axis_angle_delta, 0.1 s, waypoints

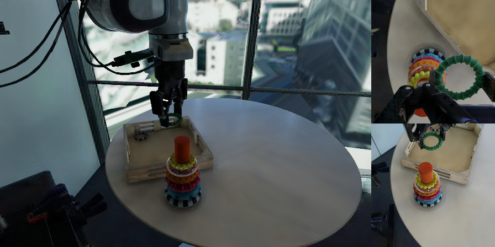R 499 0 216, -2 2 -100, 92 40 -1, 63. Camera 204 -437 487, 54 69 -48, 78 -63 -1

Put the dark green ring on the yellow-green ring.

position: -1.3 -4.3 0.7; rotation: 0.15 -0.78 0.61 1.1; gripper: 2.3
